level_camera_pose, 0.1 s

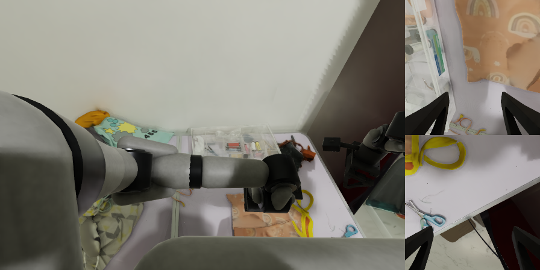R 453 520 340, -1 100 0, 50 1 86, 83. L 150 548 287, -1 93 36, -2 36 -93, 55. Base. Camera 665, 1 72 70, 100 -1 0
R613630335499600500550501586083 L537637322499593536498536407055 B500500500

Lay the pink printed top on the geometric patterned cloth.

R613631335499600500550501586084 L540638316500596526495526404055
